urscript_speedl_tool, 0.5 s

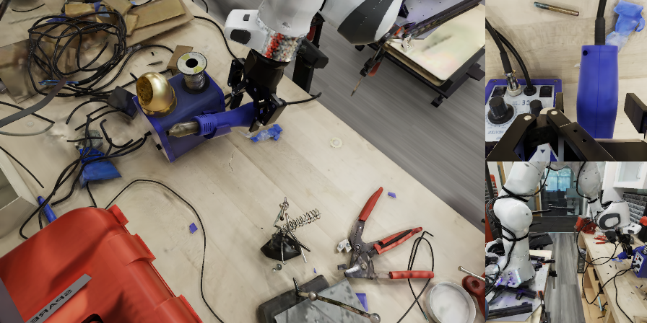R -1 580 402, -29 93 -20, 58 1 -81, 64. Camera 653, -1 89 46, 100 1 0

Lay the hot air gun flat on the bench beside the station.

speedl(in_tool([0.001, 0.000, 0.000, -0.01, 0.00, 0.00]), a=5)
rq_move(254)
